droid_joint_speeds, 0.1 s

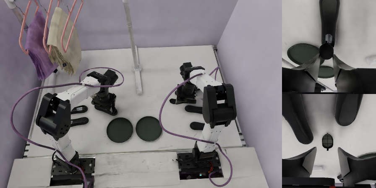R joints 5 105 70 -56 3 106, 330 -250 45, 0 -4 -100, -98 19 -1, 55. L joints -30 105 77 -63 -7 -98, 281 125 71, 4 11 -99, 92 -39 0, 33. Camera -166 -26 967, 50 -1 -86, -5 -100 -1

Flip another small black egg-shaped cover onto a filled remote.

[0.00, 0.07, -0.17, 0.18, 0.00, 0.01, 0.36, 0.03, 0.09, -0.06, 0.04, 0.04, 0.03, 0.73]
